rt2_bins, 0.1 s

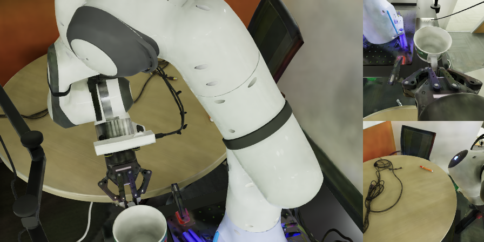R 177 215 120, -71 1 -71, 2 100 0, 18. Camera -430 318 936, 70 -26 -66, -34 -94 1

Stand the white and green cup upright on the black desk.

0 128 128 128 128 128 128 254
